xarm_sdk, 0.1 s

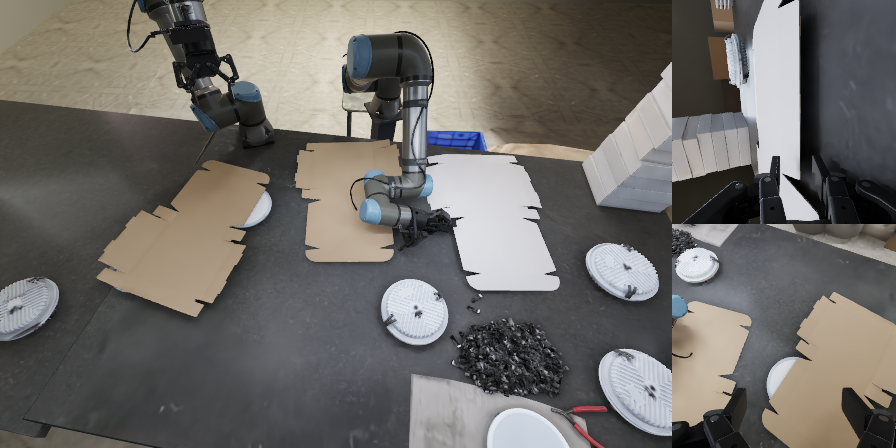R 375 -366 430, 48 -1 -88, 0 -100 1, 88. L 699 268 41, 22 90 -38, -14 -36 -92, 35. Camera 1154 -243 915, -54 14 -83, 27 96 -2
right.set_servo_cartesian([375.4, -366.1, 430.1, 179.0, -28.8, 0.3])
right.set_gripper_position(850)
left.set_servo_cartesian([699.2, 267.6, 40.5, -112.4, 3.0, -14.8])
left.set_gripper_position(335)

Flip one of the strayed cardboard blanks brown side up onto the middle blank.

left.set_servo_cartesian([703.3, 282.1, 38.3, -112.0, 3.0, -14.7])
left.set_gripper_position(336)
